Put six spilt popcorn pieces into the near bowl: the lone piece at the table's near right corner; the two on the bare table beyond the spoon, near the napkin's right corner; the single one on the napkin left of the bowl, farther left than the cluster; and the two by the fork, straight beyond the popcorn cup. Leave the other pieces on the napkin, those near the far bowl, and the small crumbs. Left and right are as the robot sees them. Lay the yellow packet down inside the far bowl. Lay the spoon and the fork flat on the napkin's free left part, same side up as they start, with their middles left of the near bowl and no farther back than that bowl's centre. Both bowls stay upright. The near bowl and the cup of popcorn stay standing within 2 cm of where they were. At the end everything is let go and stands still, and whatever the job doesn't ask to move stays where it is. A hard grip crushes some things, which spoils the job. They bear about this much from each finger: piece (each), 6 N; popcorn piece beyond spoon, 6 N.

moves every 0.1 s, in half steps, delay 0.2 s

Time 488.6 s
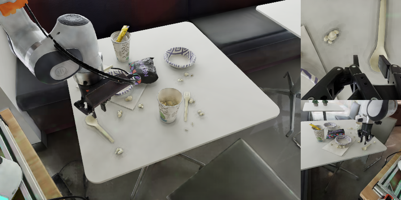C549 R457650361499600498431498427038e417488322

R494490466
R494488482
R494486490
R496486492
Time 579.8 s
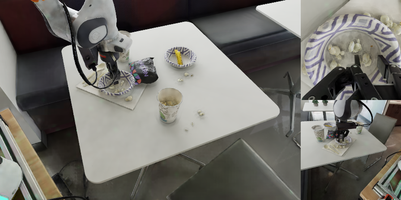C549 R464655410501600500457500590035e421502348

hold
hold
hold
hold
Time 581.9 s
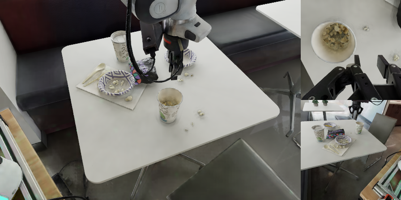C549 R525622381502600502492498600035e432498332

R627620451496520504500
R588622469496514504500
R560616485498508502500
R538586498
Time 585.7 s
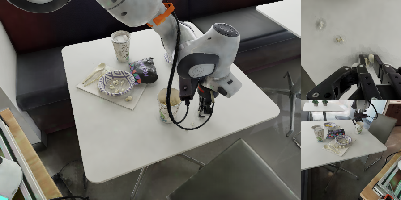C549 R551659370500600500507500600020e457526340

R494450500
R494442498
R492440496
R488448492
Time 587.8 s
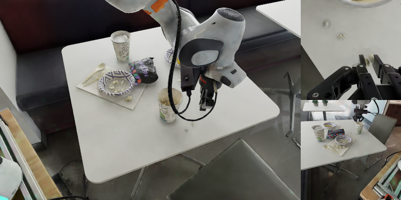C549 R550649370499600499507501600020e454521339

R506500502
R506500502
R506500502
R506500502
R504488504
R504474504
R494438508
R480406510
R436382523
R394368535
R345390546
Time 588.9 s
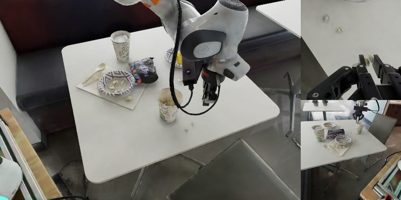C549 R552641371502600500507500600020e451517338

R313414554
R295454556
R291482554
R297510552
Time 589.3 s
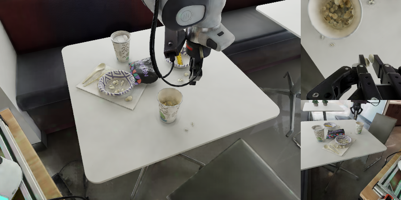C549 R535625381501600500507500600020e438504336

R307526552
R315544552
R321554554
R333568552
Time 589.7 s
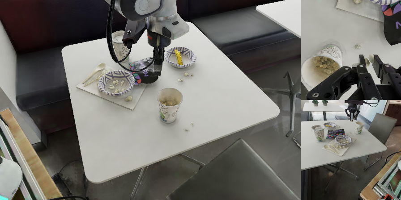C549 R506626391499600498507502600020e425495334

R343580550
R374586543
R400590535
R438586525
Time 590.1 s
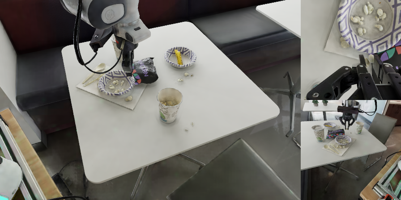C549 R480636400499600499506501600020e419494336

R464580520
R484566514
R494552512
R498538512
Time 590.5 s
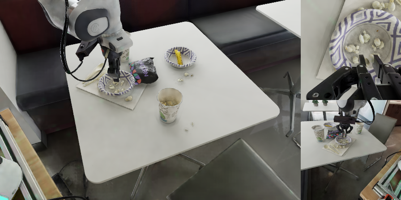C549 R468647403500600498505502600020e418497342

R500528514
R500520514
R502518516
R502516516
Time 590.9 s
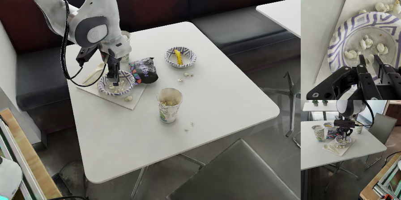C549 R467651403501600498506502600020e419499345

R502516514
R502516514
R502514514
R502514514504502500508
R502512514504502500508
R504512512504502500505e514510506
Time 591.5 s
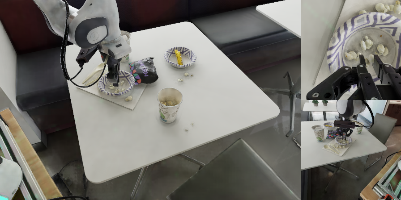C549 R467652403501600498506502600021e419499345

R504510508e514508502
R506506506
R506500502
R504498500
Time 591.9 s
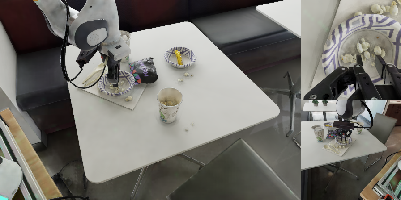C549 R467654405500600500507500600028e420500346

hold
hold
R498498498
R500498496
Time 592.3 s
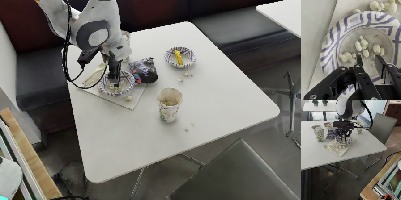C549 R468654405500600501508499600028e421501346

R500498496
R500498496
R498498498
R498498498
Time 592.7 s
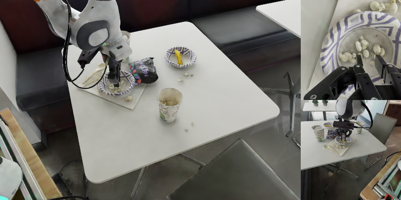C549 R468654405501600500507500600028e421501346

R498498498
R498498498
R498498498
R498484498
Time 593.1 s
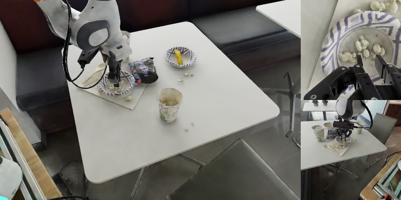C549 R468654405501600500507500600028e421500346

R496470496
R488430486
R480394474
R463362452498500502540
R447342433498500504540
R437354425498500504540
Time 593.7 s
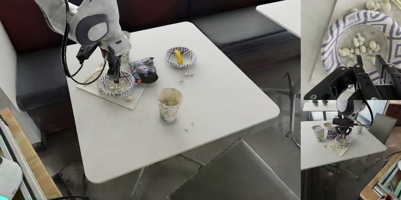C549 R468647405502600501507499600029e418497341

R435374423498500504540
R443412433498500504539
R453442443498500504530
R464470462498500504520
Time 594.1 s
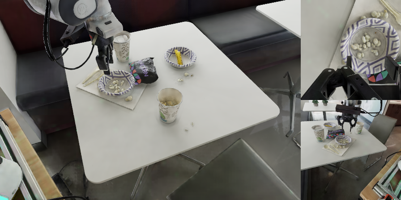C549 R463628398502600501507499600063e411487324

R474486474498500504512
R482494484
R486496488
R490494490
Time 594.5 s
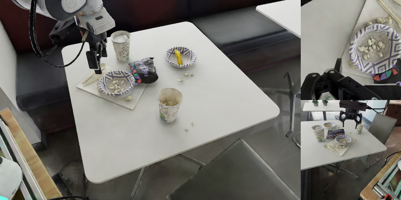C549 R459623394502600501507499600088e407484316

R490494492
R490494492
R492494494
R494494496
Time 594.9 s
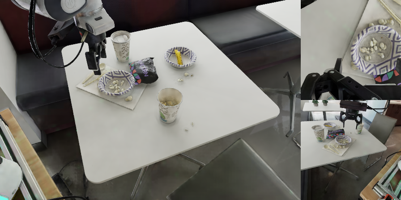C549 R458623393501600500507499600088e407484315

R498496498
hold
hold
hold
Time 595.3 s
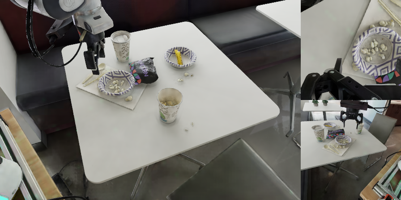C549 R458622392500600500507500600088e407483314

hold
hold
hold
hold
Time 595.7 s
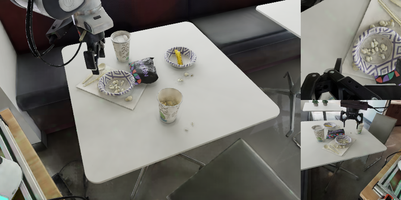C549 R458622392500600500507500600088e406483314

hold
hold
hold
hold
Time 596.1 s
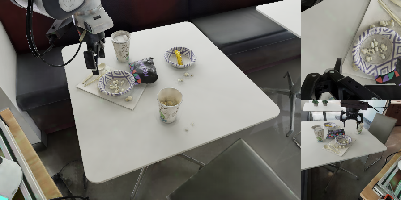C549 R458622392500600500507500600088e406483314

hold
hold
hold
hold
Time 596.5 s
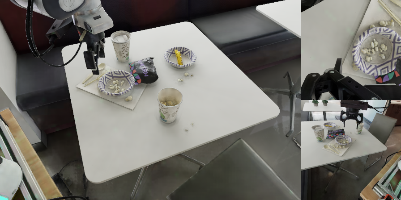C549 R458622392500600500507500600088e406483314

done
